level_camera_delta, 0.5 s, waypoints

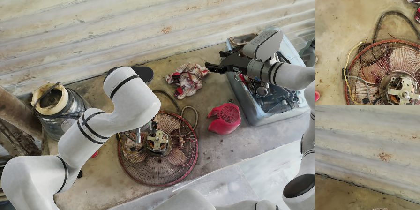R 187 614 452, -53 58 62, 76 0 65, 62. L -43 648 227, 0 99 15, 100 0 1, 33. Camera 864, 0 90 43, 100 0 0

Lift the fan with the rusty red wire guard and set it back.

L545508495484500500499
